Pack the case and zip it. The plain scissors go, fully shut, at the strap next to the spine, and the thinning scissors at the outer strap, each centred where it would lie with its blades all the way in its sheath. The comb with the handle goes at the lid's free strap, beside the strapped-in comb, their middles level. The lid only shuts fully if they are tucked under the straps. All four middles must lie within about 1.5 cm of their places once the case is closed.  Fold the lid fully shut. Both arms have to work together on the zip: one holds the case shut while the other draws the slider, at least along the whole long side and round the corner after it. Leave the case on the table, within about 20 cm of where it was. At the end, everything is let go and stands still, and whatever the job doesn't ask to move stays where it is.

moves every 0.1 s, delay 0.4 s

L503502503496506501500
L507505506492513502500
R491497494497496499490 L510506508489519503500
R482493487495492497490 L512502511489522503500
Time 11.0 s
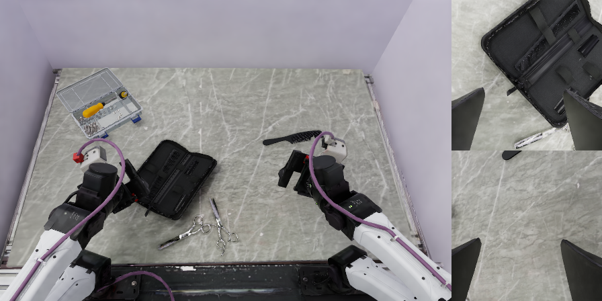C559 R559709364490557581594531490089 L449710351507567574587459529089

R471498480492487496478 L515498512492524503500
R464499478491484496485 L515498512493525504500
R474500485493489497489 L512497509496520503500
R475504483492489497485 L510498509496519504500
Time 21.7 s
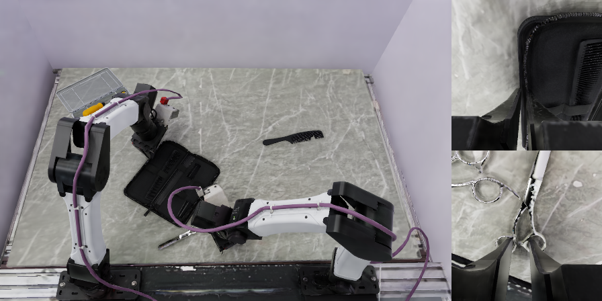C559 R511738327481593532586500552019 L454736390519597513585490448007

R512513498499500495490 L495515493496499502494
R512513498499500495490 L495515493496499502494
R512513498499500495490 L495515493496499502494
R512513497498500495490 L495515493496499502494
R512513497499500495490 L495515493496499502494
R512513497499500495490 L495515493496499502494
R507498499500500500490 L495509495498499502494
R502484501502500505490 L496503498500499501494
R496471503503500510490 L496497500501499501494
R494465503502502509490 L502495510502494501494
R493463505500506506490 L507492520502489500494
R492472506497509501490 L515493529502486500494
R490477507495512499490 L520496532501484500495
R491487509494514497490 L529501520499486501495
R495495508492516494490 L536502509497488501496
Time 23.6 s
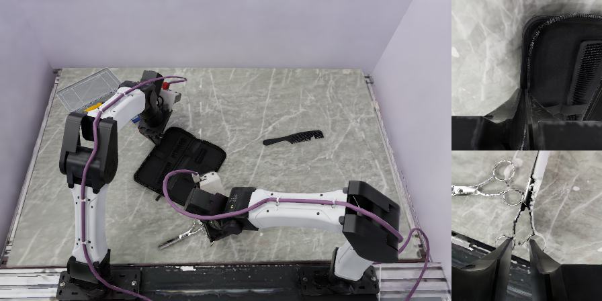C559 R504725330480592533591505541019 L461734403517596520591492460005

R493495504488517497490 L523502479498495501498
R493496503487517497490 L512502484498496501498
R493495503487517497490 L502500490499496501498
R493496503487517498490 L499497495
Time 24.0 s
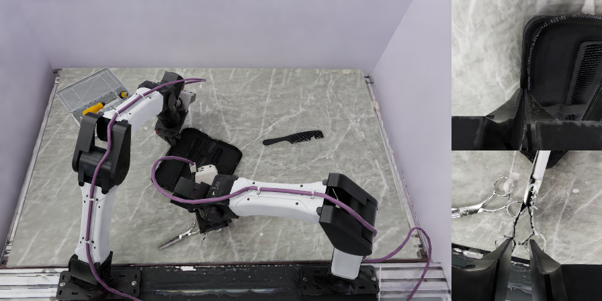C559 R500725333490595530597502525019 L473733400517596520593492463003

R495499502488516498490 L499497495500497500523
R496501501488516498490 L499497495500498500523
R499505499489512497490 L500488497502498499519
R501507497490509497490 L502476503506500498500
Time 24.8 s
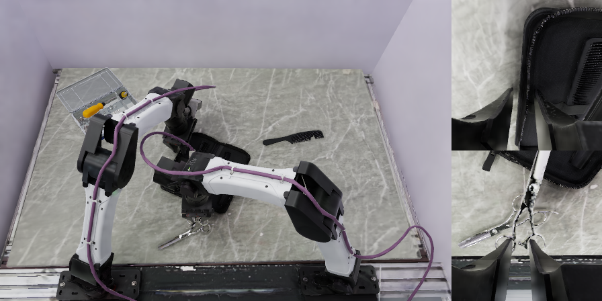C559 R494725336500598518600500499019 L476735396516597517594491467024

R504505497495502498490 L500497495492475502500
R504501498496502499490 L499503493490475503500
R503498498496502500490 L498508491488474502522
R503498498496502500490 L498511491487474502522
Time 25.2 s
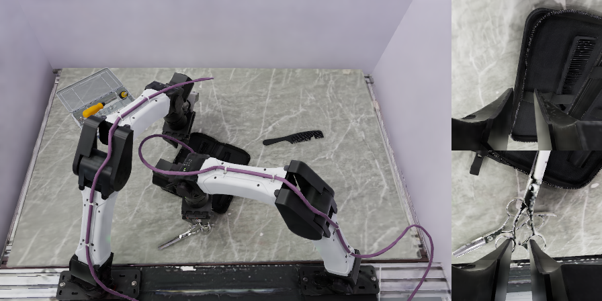C559 R495729335505599514600496496019 L477728397516597521597489478024

R503498498496502500490 L498511491487474501537
R503498498497502500490 L497509492488473500523
R503498499497501500490 L497508493488473499537
R503498498 L497508492488473499522
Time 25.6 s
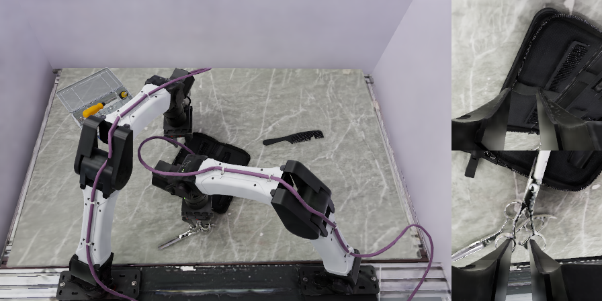C559 R495731335506599513600494496019 L478726396512598518599487502037

R503498498 L497508494488473497515
R503499498 L496509494488473496500
R503499498 L497509494488473496500
L497509493488473495500
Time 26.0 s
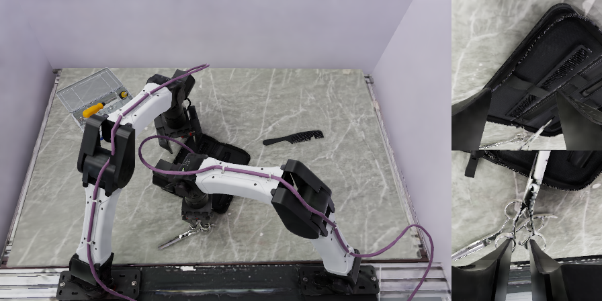C559 R495730335505599512600495495019 L479726394509599512595488527080

L498510491487473495500
L498511489487473495500
L497510489488473494500
L498508490489473493500
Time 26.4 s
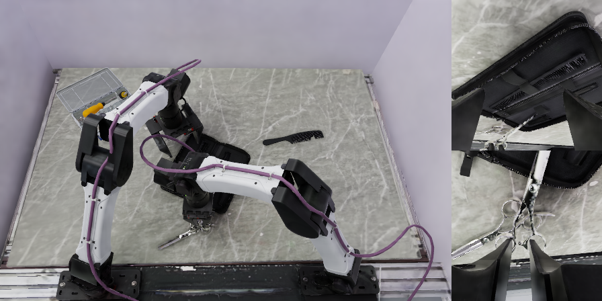C559 R496730334506599509600494494019 L479726394511599509585486551088

L499503493491472492500
L500496498495472491500
L502494501497474491500
L502495502498476491500
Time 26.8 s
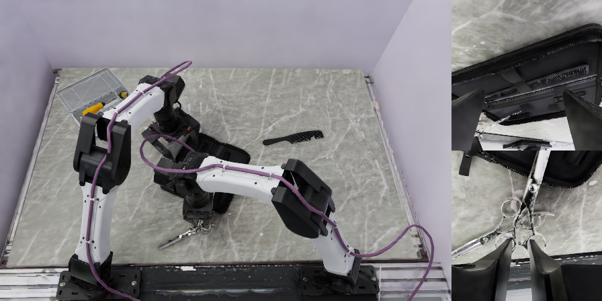C559 R496730334506599509600494494019 L479729391514599502569489572088

L502501503498483493500
L500506502497489496500
L499508502497494498500
L497510500497497499500
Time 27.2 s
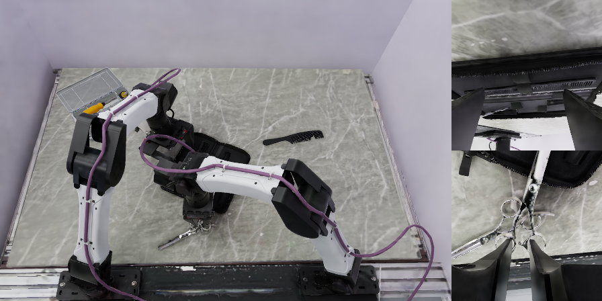C559 R496730334506599509600494494019 L478731389521598499545491589088

L496514497495498499500
L495517495494499500500
L494520494493499500500
L493524493492500501500
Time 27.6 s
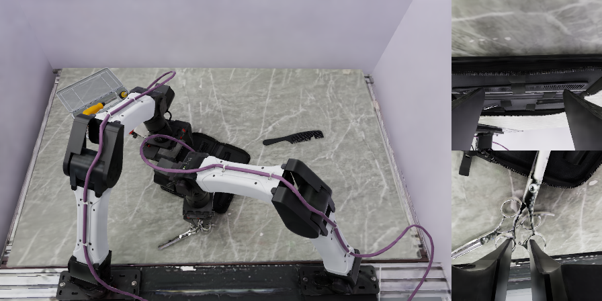C559 R496730334506599509600494494019 L479731389523597500537491592088

L490531490489500501500
L486537487487500502500
L484539486487500502500
L484536486488500501500
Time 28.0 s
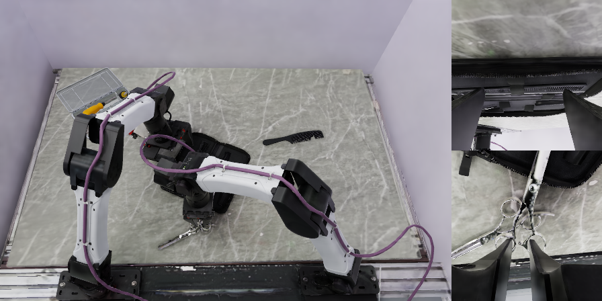C559 R496730334506599509600494494019 L479733389523597500536492593088

L482540485488501504500
L482540485488502505500
L481543483488502507500
L479546483488502509500
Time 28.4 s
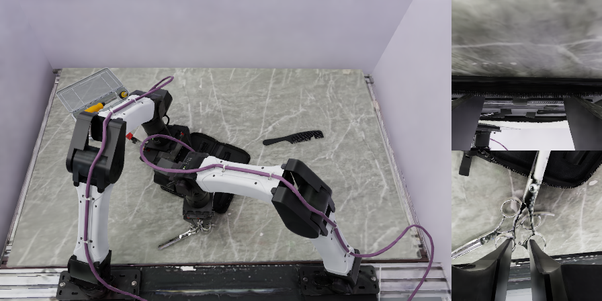C559 R496730334506599509600494494019 L478737389526596495535496594088

L478548482487501511500
L477551481487501512500
L476553480486501512500
L474556478486501513500
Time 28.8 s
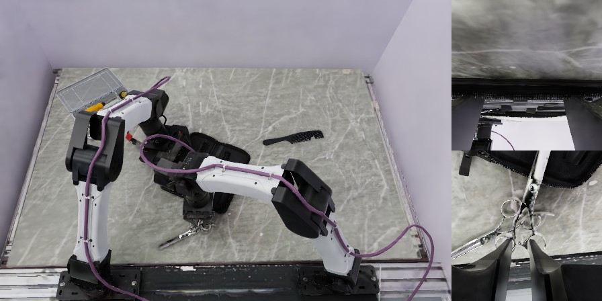C559 R496730334506599509600494494019 L478737389531595493535496594088

L474557477485501514500
L474557477486501515500
L474557477486501516500
L474557477487501516500
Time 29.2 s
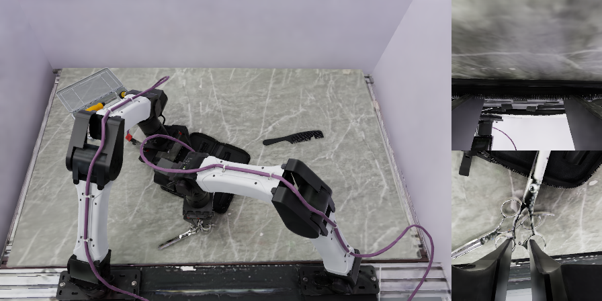C559 R496730334506599509600494494019 L478737389533594491536496593088

L473557477487501516500
L473557477487501517500
L473557477487501517500
L474557477487501517500
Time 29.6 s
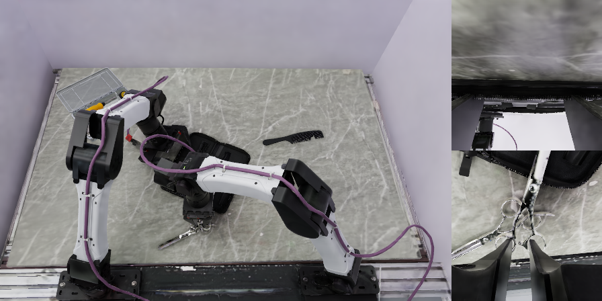C559 R496730335506599510600494494019 L478737389535593490536497593088

L473557478487501517500
R494500500500503500490 L473557478487501517500
R489499500501505501490 L473557478487501517500
R485499502501507501490 L473557478487501517500
R481500506501509502490 L473557478487500517500
R486502509500507501490 L472557478487500517500
R495509511498505498490 L473557478487500517500
R503513513497504496490 L473557478487500517500
R505513515497503496490 L473557478487501517500
R507511519497503497490 L473557478487500517500
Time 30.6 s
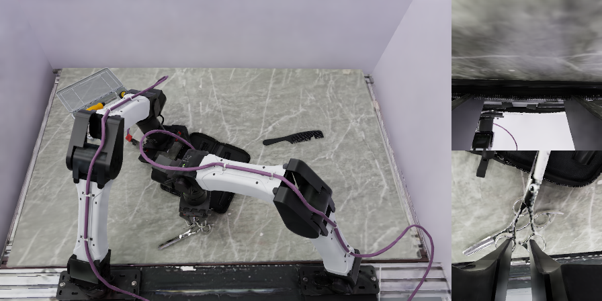C559 R491727336501599512599500489019 L478737389535593490536497593088

R508510520498502497490 L473557478487500517500
R507511519498501497490 L473557478487500517500
R507512519499500497490 L473557478487500517500
R506512519499499497490 L473557478487500517500
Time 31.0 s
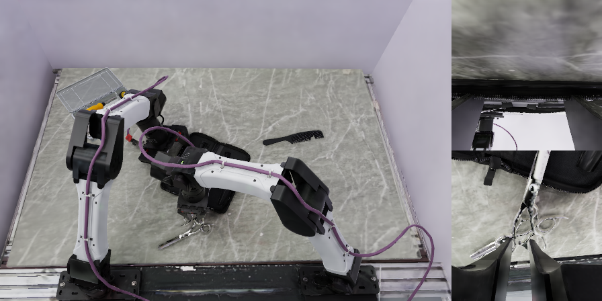C559 R492729339503599511599499487019 L478737389535593490536497593088

R506512520500499497490 L473557478487500517500
R503512516 L473557478487500517500
R503512516 L473557478487500517500
R502512516 L473557478487500517500
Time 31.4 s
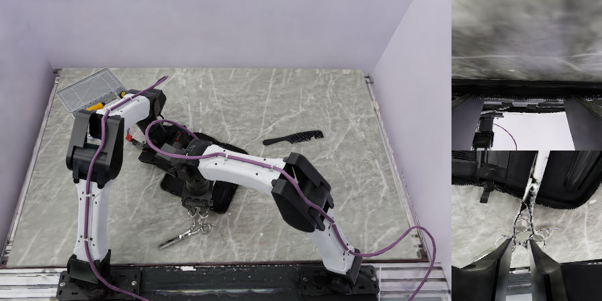C559 R494729343504599511599498485019 L478737389535593490536497593088

R502512517501500498490 L473557478487500517500
R501512517 L473557478487500517500
R502514519 L473557478487500517500
R503515521502501497490 L473557478487501517500
